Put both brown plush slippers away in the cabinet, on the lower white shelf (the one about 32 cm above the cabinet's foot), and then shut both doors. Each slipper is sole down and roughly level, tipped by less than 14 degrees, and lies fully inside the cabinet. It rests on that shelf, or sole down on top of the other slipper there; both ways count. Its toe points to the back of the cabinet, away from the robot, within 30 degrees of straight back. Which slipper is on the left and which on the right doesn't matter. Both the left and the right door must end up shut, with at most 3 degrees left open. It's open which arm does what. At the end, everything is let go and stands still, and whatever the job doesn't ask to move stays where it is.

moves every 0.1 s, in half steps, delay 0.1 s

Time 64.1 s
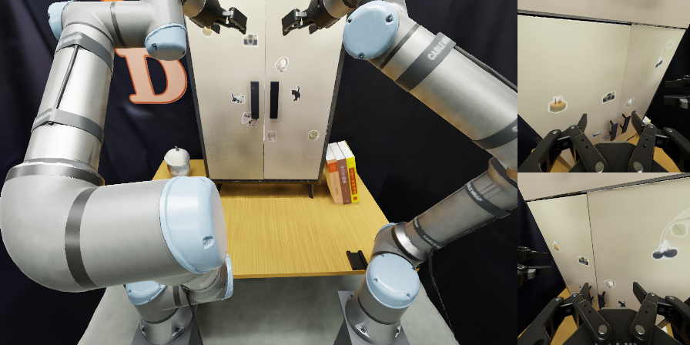C535 R527513452462542582591500542088 L482514454542542580589500454087

R499504502
hold
hold
hold
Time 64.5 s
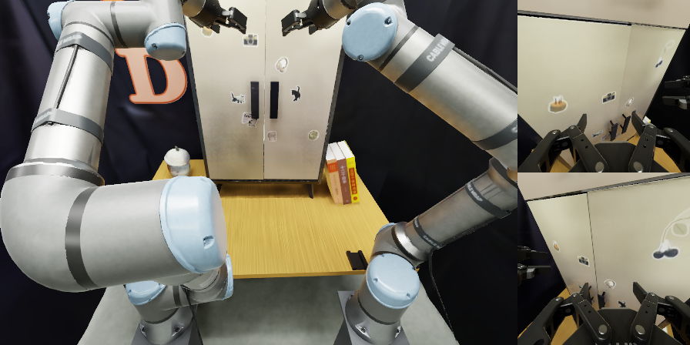C535 R527514453462542582591500542088 L482514454542542580589500454087

hold
hold
hold
hold
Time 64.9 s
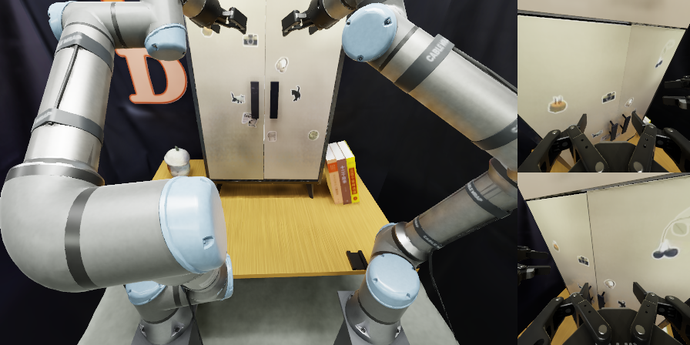C535 R527514453461542582591500542088 L482514454542542580589500454087

hold
hold
hold
hold
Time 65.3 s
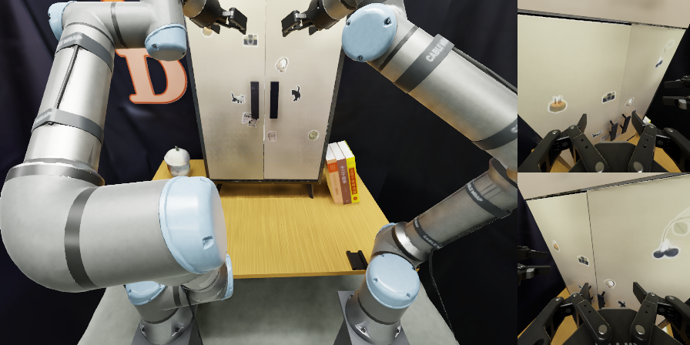C535 R527514453462542582591500542088 L482514454542542580589500454087

hold
hold
hold
hold
